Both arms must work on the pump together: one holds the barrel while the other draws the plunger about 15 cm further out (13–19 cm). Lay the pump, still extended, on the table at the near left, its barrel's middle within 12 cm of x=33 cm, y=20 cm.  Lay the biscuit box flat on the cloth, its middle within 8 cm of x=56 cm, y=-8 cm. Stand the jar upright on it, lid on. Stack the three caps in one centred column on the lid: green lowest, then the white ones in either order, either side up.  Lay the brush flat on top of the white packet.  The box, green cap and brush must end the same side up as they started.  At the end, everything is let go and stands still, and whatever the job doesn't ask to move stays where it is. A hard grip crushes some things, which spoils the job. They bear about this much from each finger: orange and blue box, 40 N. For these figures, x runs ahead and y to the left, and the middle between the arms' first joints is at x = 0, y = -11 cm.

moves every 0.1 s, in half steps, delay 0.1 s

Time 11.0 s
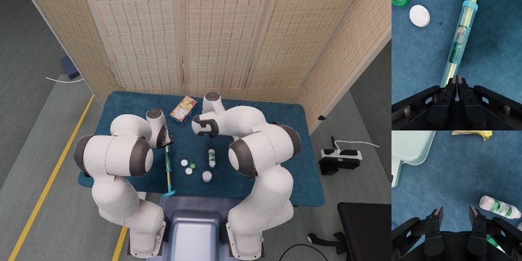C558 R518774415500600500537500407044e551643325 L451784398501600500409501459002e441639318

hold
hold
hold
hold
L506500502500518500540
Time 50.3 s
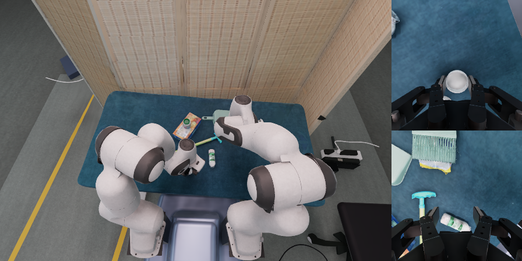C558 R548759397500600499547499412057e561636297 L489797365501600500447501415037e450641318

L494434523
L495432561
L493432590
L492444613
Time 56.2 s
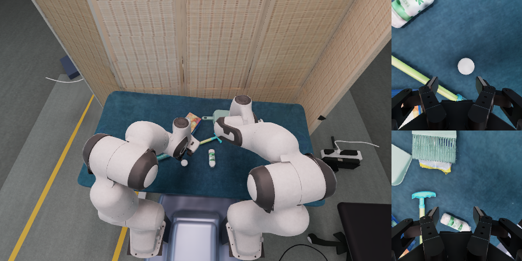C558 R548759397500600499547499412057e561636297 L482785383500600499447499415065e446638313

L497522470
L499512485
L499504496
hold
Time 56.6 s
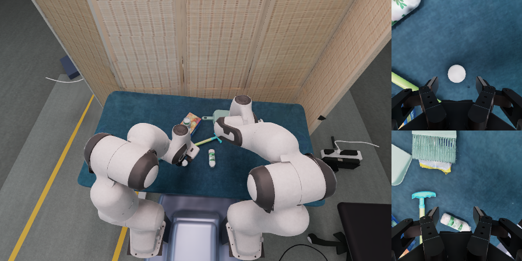C558 R548759397500600499547499412057e561636297 L482788378500600500447500415065e446639313

hold
hold
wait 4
L501520498
L501542498
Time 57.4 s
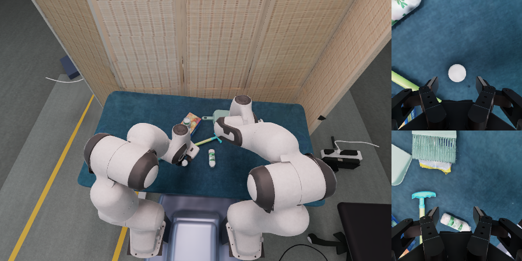C558 R548759397500600499547499412057e561636297 L481788378500600500447500415065e447639315

L504550501
L503542503
L503524505
L502518501
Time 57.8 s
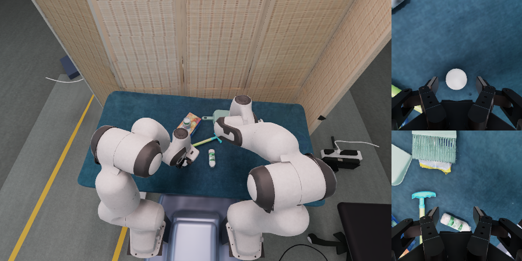C558 R548759397500600499547499412057e561636297 L482797378500600500447500415065e448642323

L501512503501500498460
L501506503501500498460
L501502503500500500460
L502502501500500500460
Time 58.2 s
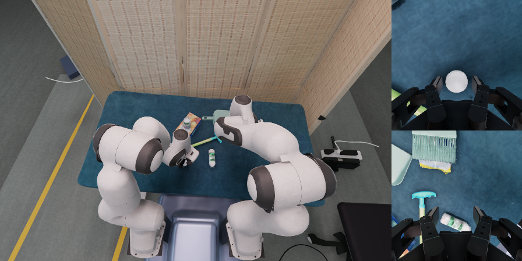C558 R548759397500600499547499412057e561636297 L482799378500600500447500415047e448643325

L502502501500500500460
L501502503500500500464
L501502503500500500464
L501486515500500500464
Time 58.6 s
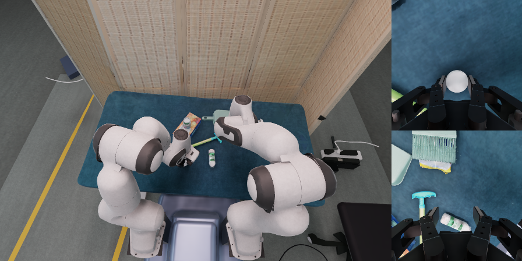C558 R548759397500600499547499412057e561636297 L482799378500600500447500415036e448643325

L502470526
L501440547
L501420555
L503404568
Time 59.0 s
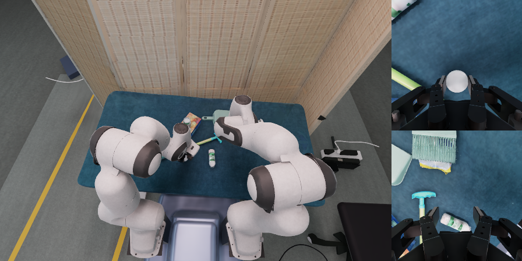C558 R548759397500600499547499412057e561636297 L482791386500600501447501415036e447641321

L503398575
L504394579
L504394579
L504402583
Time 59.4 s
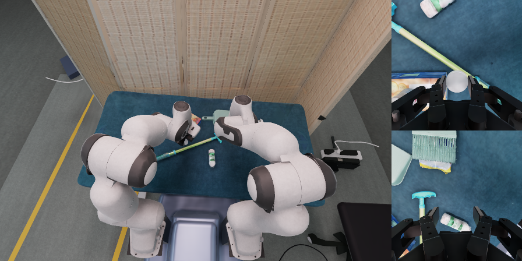C558 R548759397500600499547499412057e561636297 L483769402500600501447501415036e445639314

L505408588
L506442605
L507470620
L506512599
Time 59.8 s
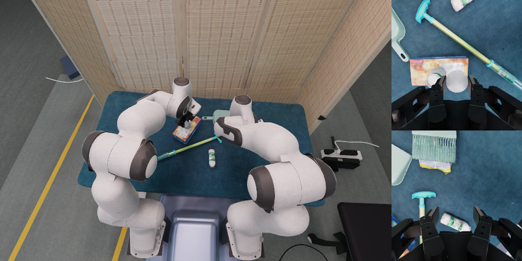C558 R548759397500600499547499412057e561636297 L484753423500600501447501415036e444641320

L503528566
L504526533
L504516527
L501506515
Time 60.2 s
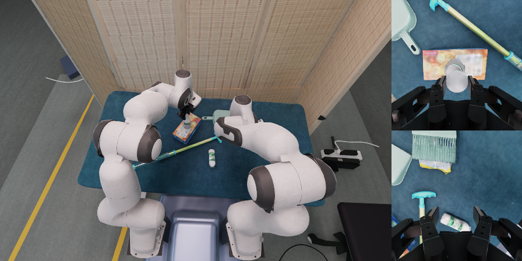C558 R548759397500600499547499412057e561636297 L484759436500600500447500415036e445647334

hold
L501494498
L501494498
L501496498
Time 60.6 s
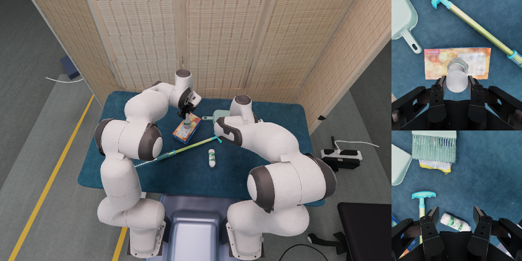C558 R548759397500600499547499412057e561636297 L484760437500600500447500415036e445648336

hold
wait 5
L503512499
L505526497
L504538499
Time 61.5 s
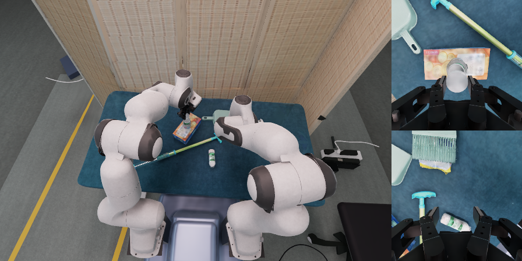C558 R548759397500600499547499412057e561636297 L485760437500600500447500415036e446648336

L504538501
L501526503
L501518503
L501512503
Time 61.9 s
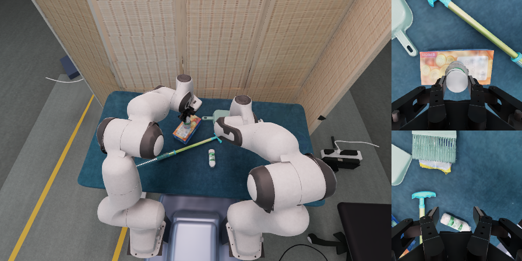C558 R548759397500600499547499412057e561636297 L485767436500600500447500415036e446649338

L499512502
L501506503
L501504503
L501502503500500500521
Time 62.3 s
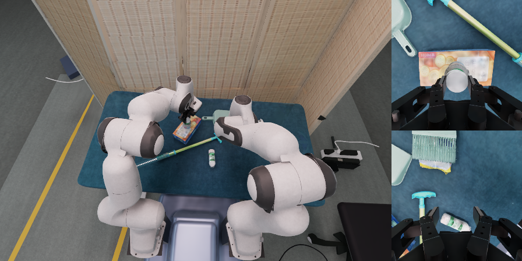C558 R548759397500600499547499412057e561636297 L485768436500600500447500415036e446650339

L499502502500500500521
L501502503500500500521
L501502503500500500514
L501502503500500500505
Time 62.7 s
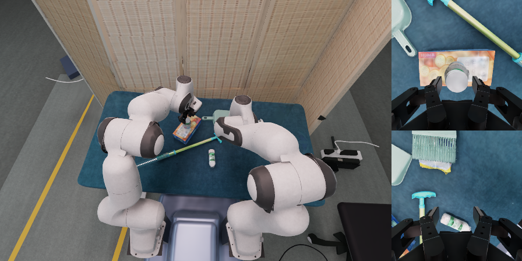C558 R548759397500600499547499412057e561636297 L485769436500600500447500415055e446650339

hold
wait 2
L496482499
L493462496
L471442474
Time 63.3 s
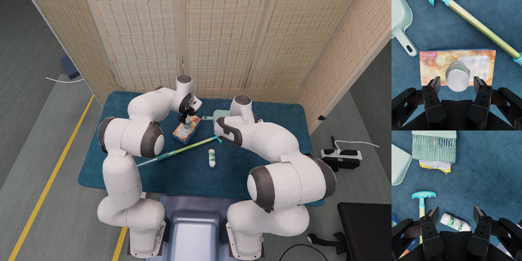C558 R548759397500600499547499412057e561636297 L485767437500600500447500415057e446649337

L452436453
L436444437
L435448436
L445460444
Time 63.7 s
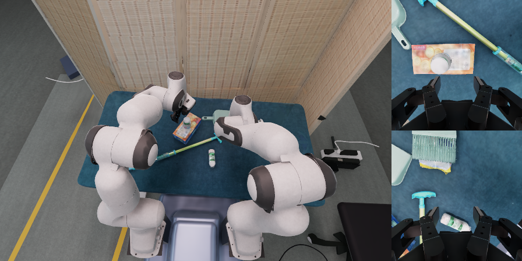C558 R548759397500600499547499412057e561636297 L475754428500600500447500415057e443642325

L452468453
L467480466
L477486474
L490492486
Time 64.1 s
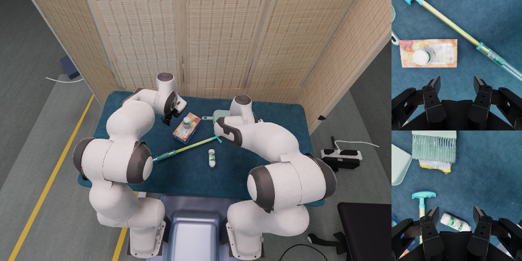C558 R548759397500600499547499412057e561636297 L465748420500600500447500415057e441638313

L498498493
hold
hold
hold
hold
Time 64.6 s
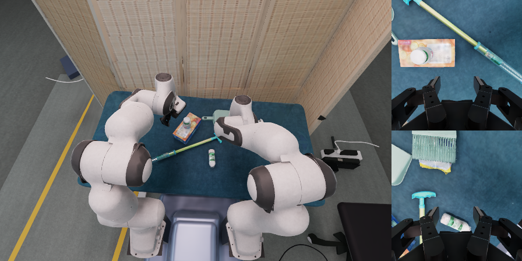C558 R548759397500600499547499412057e561636297 L465747419500600500447500415057e441638311

hold
hold
hold
hold
